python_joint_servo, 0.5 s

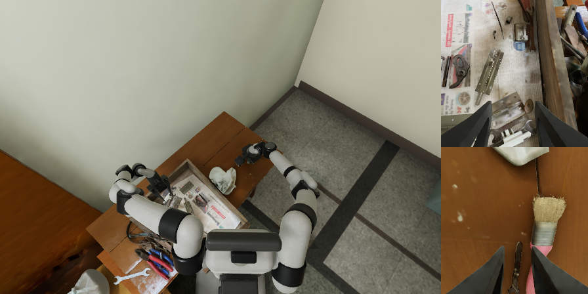R joints -42 21 -48 -65 -37 -13 -67, 532 -78 56, 3 18 -98, 77 62 14, 25. L joints -58 53 -89 -45 38 -78 -93, 280 327 147, -51 -48 -71, -68 73 0, 41. Camera -95 44 1244, 51 2 -86, 2 -100 -1
right.servo_j([-0.730, 0.375, -0.836, -1.143, -0.642, -0.228, -1.169])
right.gripper.move(0.025)
left.servo_j([-1.018, 0.928, -1.562, -0.791, 0.662, -1.358, -1.622])
left.gripper.move(0.041)

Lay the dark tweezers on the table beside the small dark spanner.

right.servo_j([-0.806, 0.584, -1.039, -1.645, -0.539, -0.377, -1.319])
right.gripper.move(0.047)
left.gripper.move(0.042)
